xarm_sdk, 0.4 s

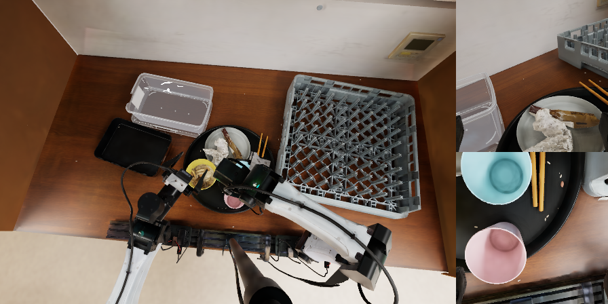R 158 -41 186, 18 -8 -98, -19 -98 4, 93. L 220 151 197, 88 -47 -6, -47 -86 -18, 93. Camera 26 31 905, 33 2 -94, 9 -100 1
right.set_servo_cartesian([158.3, -41.0, 185.8, 177.6, -11.2, -10.4])
right.set_gripper_position(850)
left.set_servo_cartesian([219.9, 150.8, 196.9, -108.3, -78.8, -100.1])
left.set_gripper_position(850)

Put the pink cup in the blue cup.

right.set_servo_cartesian([148.2, -17.8, 192.1, 179.1, -5.4, -10.9])
